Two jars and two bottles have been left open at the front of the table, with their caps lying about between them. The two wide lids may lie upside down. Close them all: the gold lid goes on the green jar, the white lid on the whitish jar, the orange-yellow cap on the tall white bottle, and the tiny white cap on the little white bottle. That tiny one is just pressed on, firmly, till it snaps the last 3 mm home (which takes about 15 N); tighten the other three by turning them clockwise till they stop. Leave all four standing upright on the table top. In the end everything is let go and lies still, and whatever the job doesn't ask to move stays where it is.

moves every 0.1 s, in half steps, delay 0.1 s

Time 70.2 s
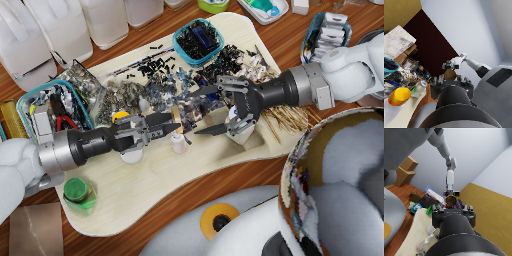C568 R506742351403508477478432570071e645676365 L500741347596499527518429432052e412680262

R466538474485510495500e476538522 L465516489496500522490
R464536473482510496500 L468516488494500521490
R454546480481514493500 L462524486492500525490
R462540472485510495500 L467518490495498520490
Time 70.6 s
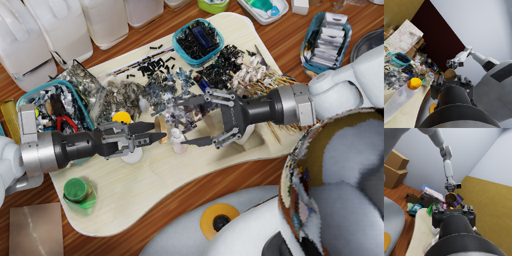C568 R497751346401511487483443580071e637683370 L492746344595519526532430436052e412675255

R464540473485510495514e463546520 L468520488496498522490
R458546477481514493514e456556521 L463526484493500528490
R462536477483512494510 L468516488494500521490
R462538472483510494500 L470516489496500521490e503494468
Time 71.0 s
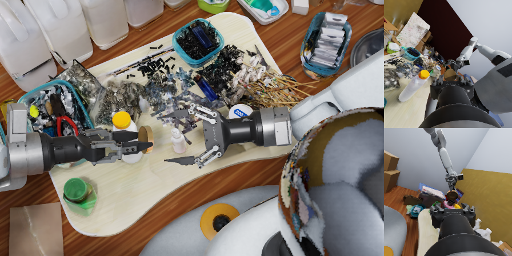C568 R490759343401514493488452587085e628691374 L487750342591534525542433439052e413671249

R456544476483514494500 L463524484494498526490e503494463
R462540477485512495500 L469514491496498521490
R462542477485512495500e459560502 L473512491496500521490
R454548480483514494500e454570497 L467522486491500527490
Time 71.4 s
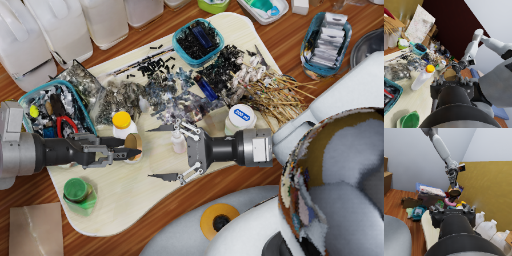C568 R482767340402518502495462592085e618701377 L480755339583550523553439441052e413669245

R462540477485512495500 L472516488494500521490
R461540479485512495500 L474514489496500522490
R456548480481514493500 L467522486494498526490
R461538479485512495500 L476514490496500521490
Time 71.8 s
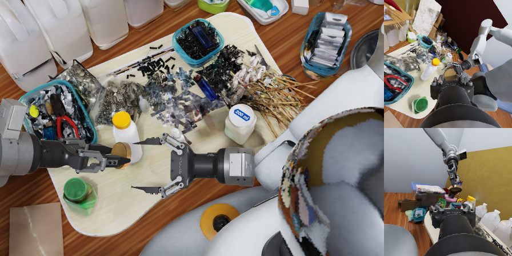C568 R474776335403523509502474597085e609713376 L473760337572566520564447444052e414666242

R461538479485512495500e465562480 L475516488494500521490e506472501
R457548479481514493500e460570473 L467522486492500525490e508462506
R461540483485514495500 L473518487494500521490
R460540482487514496500 L473518487493500523490
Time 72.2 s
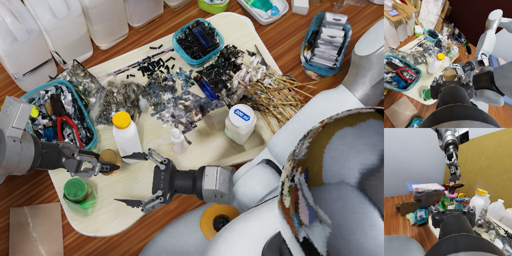C568 R466784331405528514510484598085e600724372 L468763334561577517572455447052e415661242

R456548480483516494500 L468522484493502528490e513456515
R463540480485512495500 L475516488496502522490e513448522
R462540481485512495500 L472518484494500521490
R457548483481516493500e468562453 L466524483492500525490
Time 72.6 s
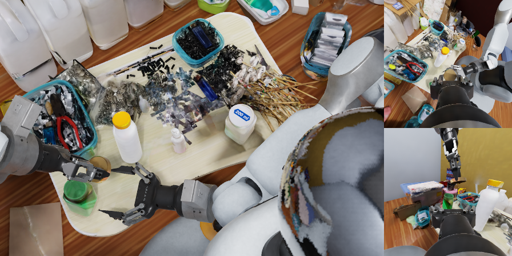C568 R458792328408534520519495598085e592734367 L461768332547587514579466448052e418653245

R461540483485512495500e476556454 L473518487494502521490e516454530
R482520491493506496500 L471520486492502525490e523442540
R496508500 L457528479489500535490
L462528477490500533490
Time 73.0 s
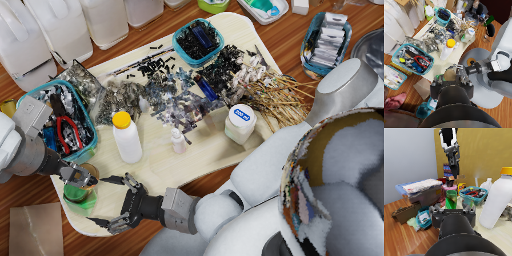C568 R454797326410538522524500597085e589741361 L453773328524597508585483450052e422644253

L471522481492502525490e526454546
Re509510491 L478518485493502519490e533450554
Re509512491 L481510488496500513490
L487510491497500510490
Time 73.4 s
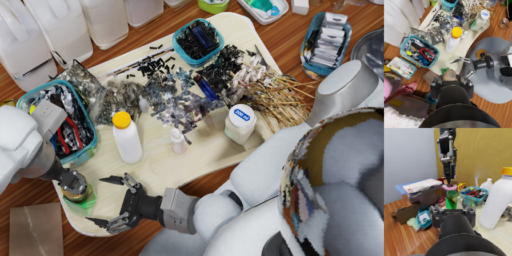C568 R453797325410538523524500597085e589741361 L448776326512599504586492450052e427636261

L486510493496500512490e529466541
L488510492495500511490e539458553
L485508490496502512490
L488508492498500508490
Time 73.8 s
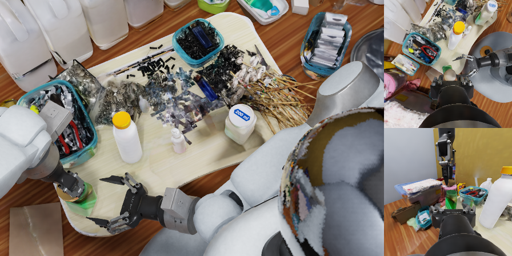C568 R454797326410538523525500597085e590742360 L446778325505600502587497450052e431632267

L493508492497500505490e533472541
Re509510491 L490508493496500507490e545464554
Re509510491 L484506492497502510490
L492504494
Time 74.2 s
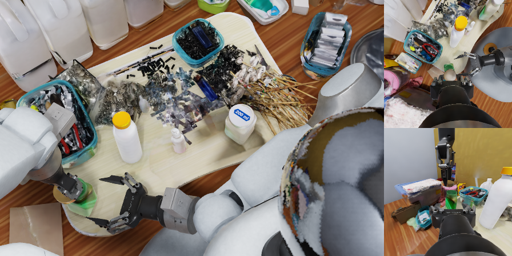C568 R454797326410538523525500597085e590742360 L444779324500600501587500450052e436628273

L500502496e511492514
Le511492514
hold
hold
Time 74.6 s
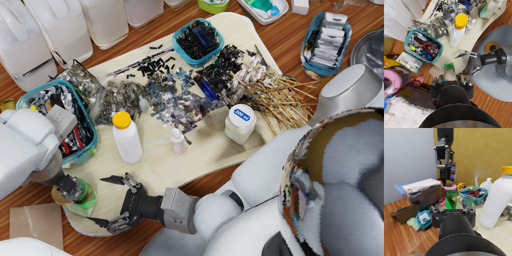C568 R454797326410538523525500597085e590743359 L444779324500600501586501450052e438627275

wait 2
R487506505
R477510506
R472510506
R482504500
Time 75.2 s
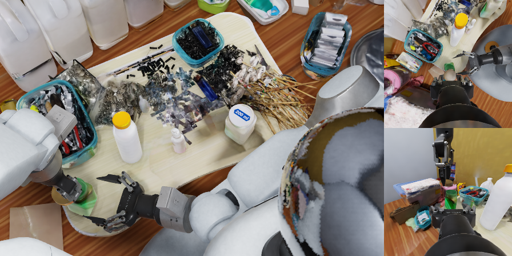C568 R450799327410538523524500597085e589744359 L444779324500600501586501450052e438627275

R486504502e498514486
R487504500e499516484
R486506502
R487504500
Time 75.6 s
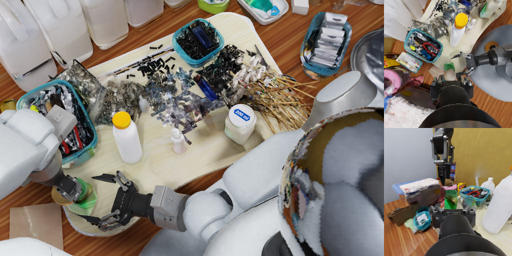C568 R448800328410538523525500597085e588745357 L444779324500600501586501450052e438627275

R488502501
R488502501
R487502500e497512487
R489502499e501514485
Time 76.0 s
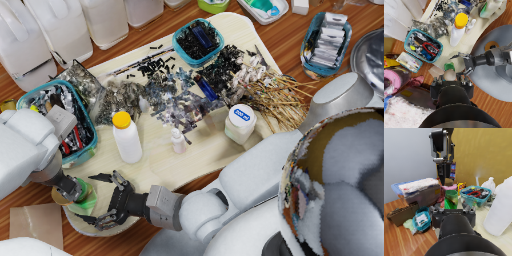C568 R446801328410538523524500597085e587746356 L444779324500600501586501450052e438627275

R496502498499502502460
R497498496499502502460
R497498496500500500460
R496496498500500500460
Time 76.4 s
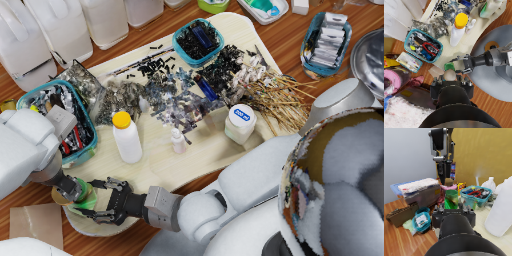C568 R445802328410538523525500597056e587747354 L444779324500600501586501450052e438627275

R498496499500500500460
R498498499500500500460
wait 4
L504506511
L509514518
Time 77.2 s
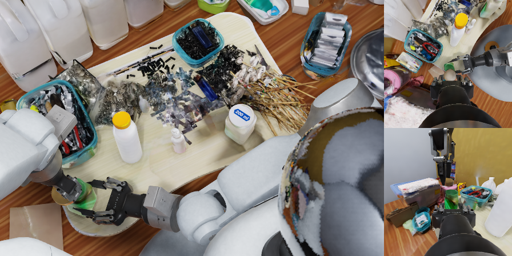C568 R445802328411538523525500597056e587747354 L444780324500600501587500450052e439627277

L507518517e529496554
L505518513497500501490e536492558
L498516508
L503518508
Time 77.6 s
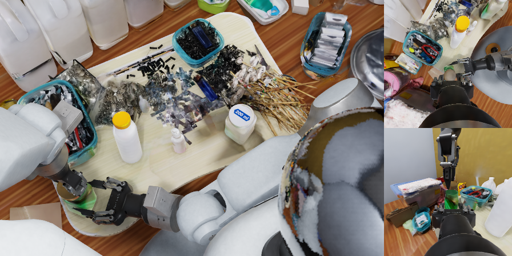C568 R445802328410538523525500597056e587747354 L446783327500600500587500450052e442627284

L504514506
L504512506e519500529
L502512510e523500534
L496516503
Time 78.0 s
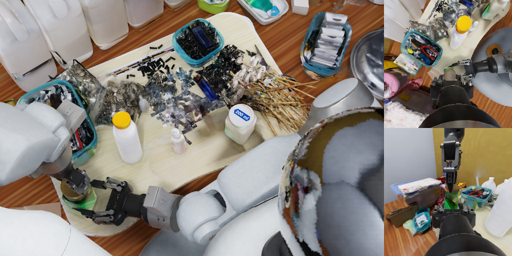C568 R445802328410538523525500597056e587747354 L447785329500600500586500450052e444628289

L498518499
L499514497
L500512500
L501510503
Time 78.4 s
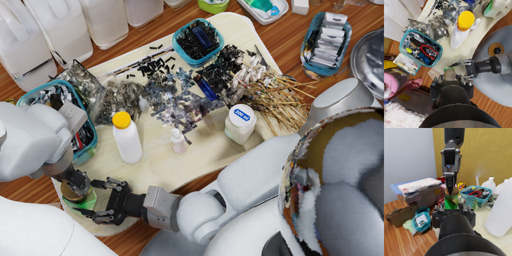C568 R445802328411538523525500597056e587747354 L446788329500600500587500450052e444629291

L501510503
L501510503500516500490
L499508502500534500490
L500500500500500500490
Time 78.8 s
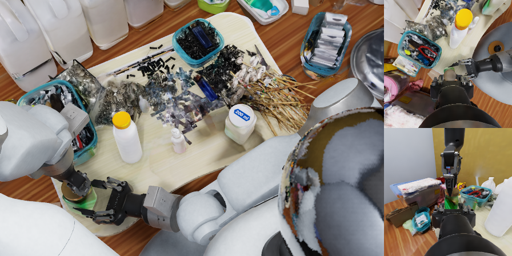C568 R445802328411538523525500597056e587747354 L447789329500600500580500440053e444630292

L500500500500500500490
L500500500500512500490
hold
hold
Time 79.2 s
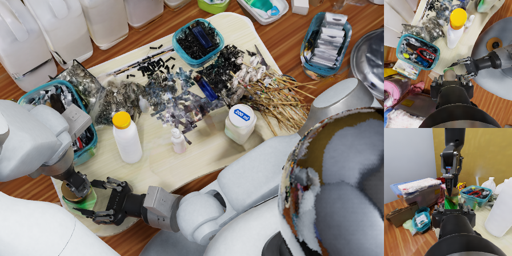C568 R445802328411538523525500597056e587747354 L447788329500600500580500440053e444630292

hold
L499502502500486500490
L499502502500474500490
L500502500500470500490
L501504503500468500490
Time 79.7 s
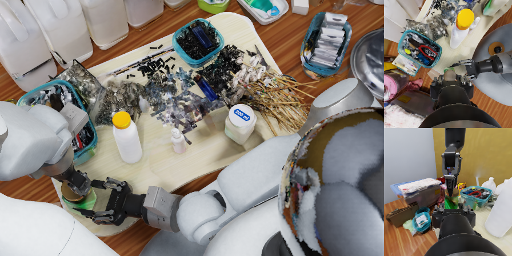C568 R445801328410538523525500597056e587747354 L446789329500600500588500453053e444630292

L501508503500470500490
L501508503500470500490
L502504501500482500490e505500507
L502506501e507498508
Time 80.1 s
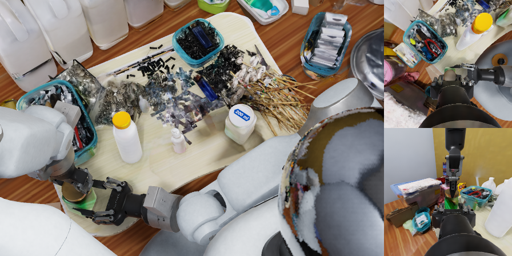C568 R445802328411538523525500597056e587747354 L446790329499600499596500471053e443631292

L500508500
L500506500
L500500500
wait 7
L500500500500516500490
L500502500500534500490
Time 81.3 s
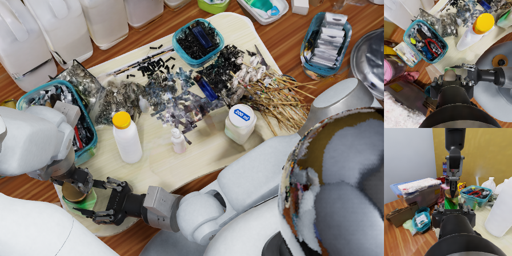C568 R445802328411538523525500597056e587747354 L446790329500600500594500466053e443631293

L500504500500538500490
L500504500500536500490
L500504500500538500490
L500502500500538500490
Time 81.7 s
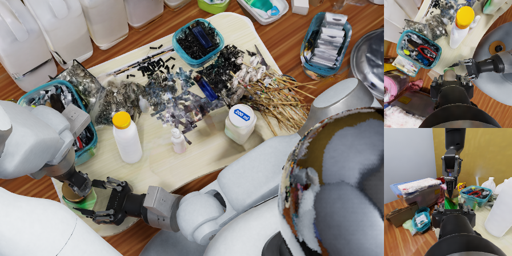C568 R445802328411538523525500597056e587747354 L447790329499600500580500440053e445631294

L498500499500538500490
L498498499500538500490e493502492
L498498499500536500490e489502490
L500500500500536500490
